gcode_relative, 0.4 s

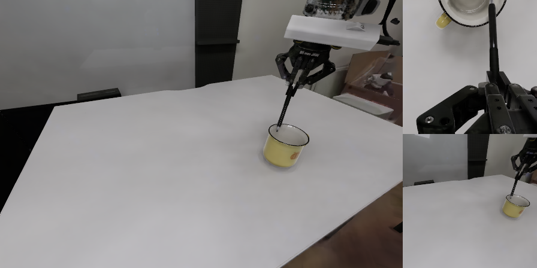R 523 -72 165, 15 -10 -98, 81 58 6, 11. Camera 257 348 333, 70 -38 -60, -46 -89 2

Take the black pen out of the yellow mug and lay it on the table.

G91 G1 X32.3 Y-30.0 Z3.4 A9.7 B4.4 C-10.6 S0.0
